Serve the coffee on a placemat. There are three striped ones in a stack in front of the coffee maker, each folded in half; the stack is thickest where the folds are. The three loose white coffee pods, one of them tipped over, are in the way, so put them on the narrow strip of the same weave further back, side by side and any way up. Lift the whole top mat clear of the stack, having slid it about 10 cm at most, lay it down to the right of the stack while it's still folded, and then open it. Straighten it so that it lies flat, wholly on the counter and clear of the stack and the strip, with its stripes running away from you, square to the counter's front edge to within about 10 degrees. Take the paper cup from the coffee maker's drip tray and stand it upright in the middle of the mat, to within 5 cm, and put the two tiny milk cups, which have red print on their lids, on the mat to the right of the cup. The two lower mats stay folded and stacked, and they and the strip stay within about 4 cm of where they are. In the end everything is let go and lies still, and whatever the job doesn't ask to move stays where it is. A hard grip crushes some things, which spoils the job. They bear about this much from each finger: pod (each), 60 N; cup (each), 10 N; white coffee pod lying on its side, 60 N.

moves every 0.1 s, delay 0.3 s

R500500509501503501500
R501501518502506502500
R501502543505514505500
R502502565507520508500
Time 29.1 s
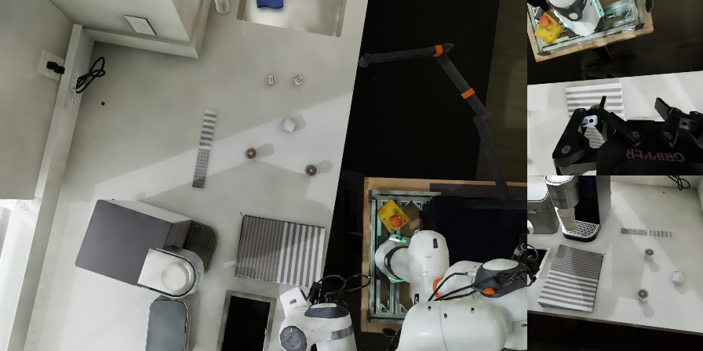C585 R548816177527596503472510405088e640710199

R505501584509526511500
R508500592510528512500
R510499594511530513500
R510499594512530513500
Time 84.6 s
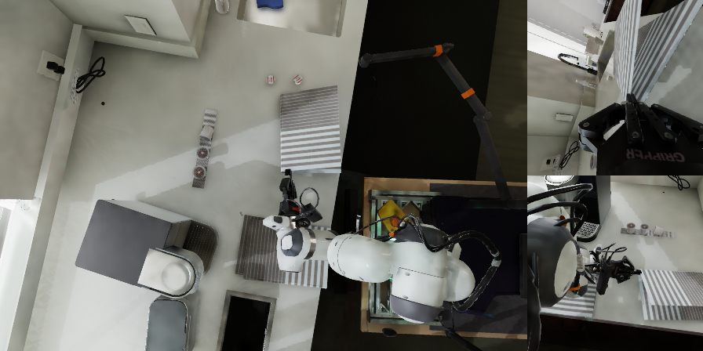C585 R527836286500527596548584476003e595719217

R481491496498495442498
R480497497497495442498
R479501497496495442498
R478506497494495443498
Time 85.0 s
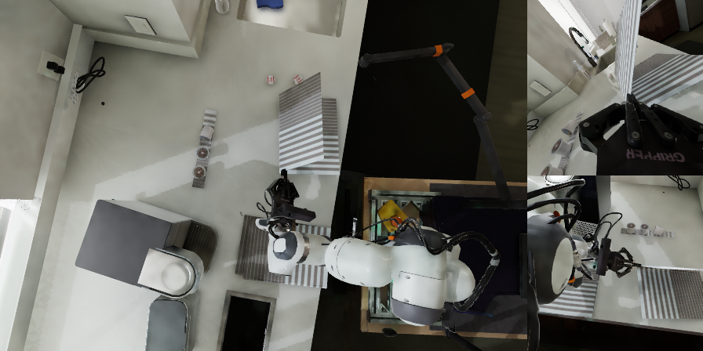C585 R523830285505525597587547483003e594720216

R478507497493495443498
R479509498491496443498
R479510498490496443498
R481513497489495444498
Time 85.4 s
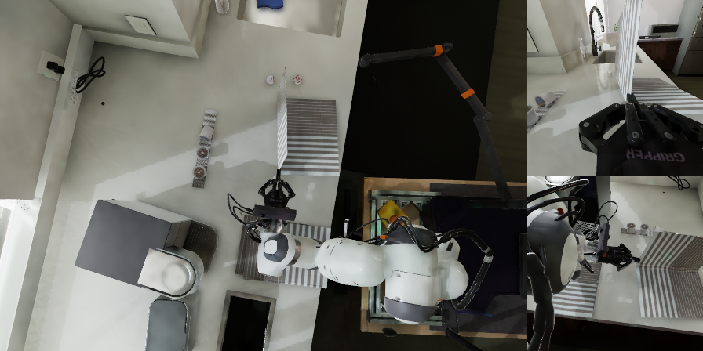C585 R517829285509524597600494492003e590722217

R482516497488494444498e471522503
R485520497487494444498e472522502
R488524497486493444498
R490528498486493447498
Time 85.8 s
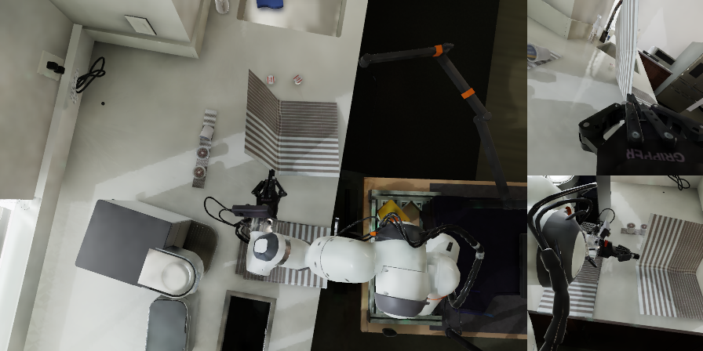C585 R512830285513525596582443504003e585726219

R493531499485492450498
R496535499485493457498
R498538499485494464498
R499535499487497474498
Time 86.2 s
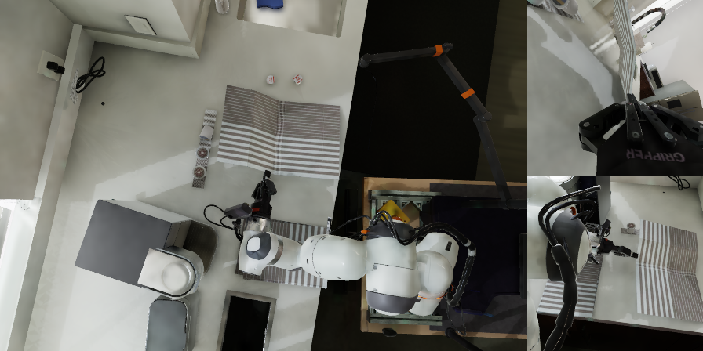C585 R508835284516529595543412520002e581729220

R499532500489499481498
R499526500491501487498
R499521500493502492498
R499518500494502494498
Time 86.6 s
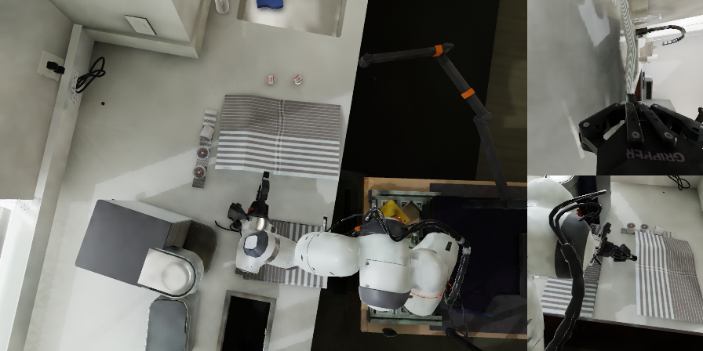C585 R508841284517532593515406530003e578731221

R499516500495502495498
R499516500495503496498
R499516500495503496498
R500514500496503497498
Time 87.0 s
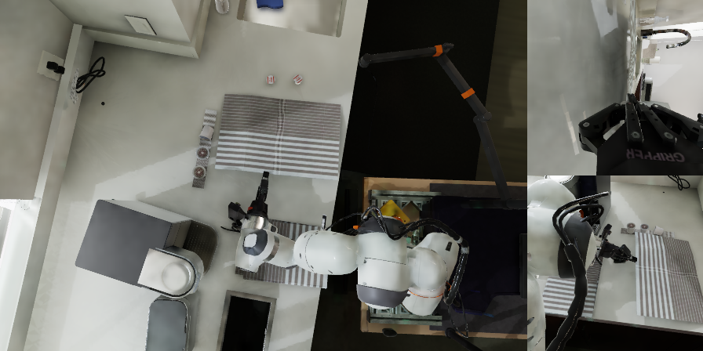C585 R508842284518533593511406532003e577732222

R500511500498502497498
R500506500
R500502499
R500498499
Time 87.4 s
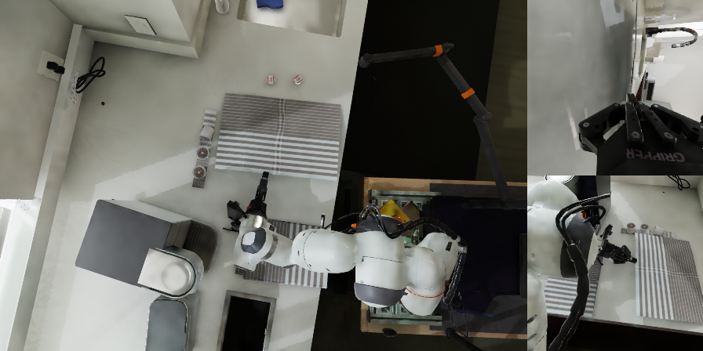C585 R508846284521536591509407535003e576734222

R500496498
R501495498
R501495499
R501495499
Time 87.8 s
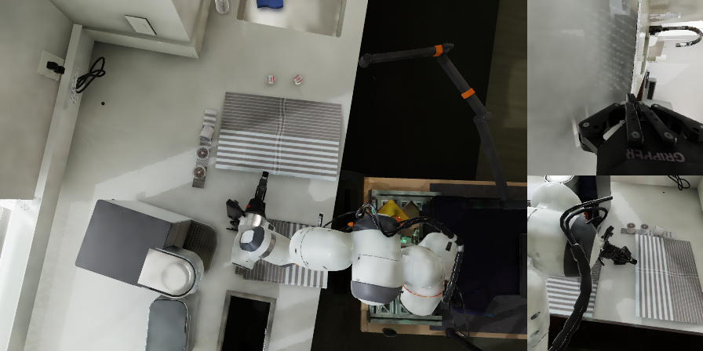C585 R508847284522537590508407536003e575735223

R501495499
R501495500
R501495500
R501495500
R501495501
R501495501
R501496501
